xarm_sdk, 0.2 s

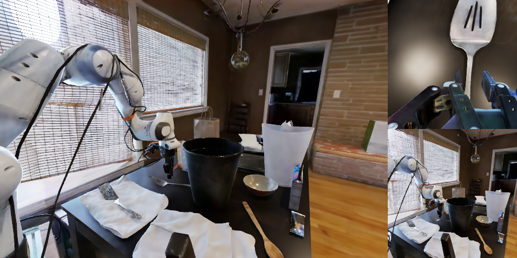R 622 174 59, 4 -6 -100, 79 61 0, 32. Camera 85 -525 510, 70 68 -21, 70 -71 1
arm.set_servo_cartesian([622.1, 174.0, 58.6, -179.9, 4.1, 127.6])
arm.set_gripper_position(307)

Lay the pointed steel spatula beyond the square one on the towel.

arm.set_servo_cartesian([627.0, 175.0, 48.7, -180.0, 4.0, 127.4])
arm.set_gripper_position(302)
